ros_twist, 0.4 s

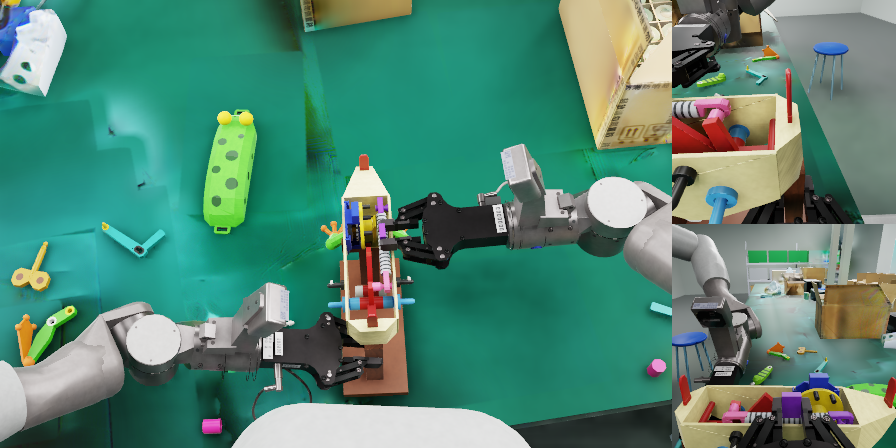R 438 -36 189, -2 100 -3, 100 2 -2, 17. L 326 -8 97, -1 -97 -26, -100 1 0, 17. Camera 7 -6 1010, 48 3 -88, -4 -100 -6

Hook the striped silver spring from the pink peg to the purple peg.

right_twist: {linear: {x: -0.024, y: 0.004, z: 0.003}, angular: {x: -0.03, y: 0.04, z: -0.02}}
right_gripper: {position: 0.001}
left_twist: {linear: {x: -0.001, y: 0.001, z: -0.002}, angular: {x: 0.00, y: 0.00, z: 0.00}}
left_gripper: {position: 0.004}
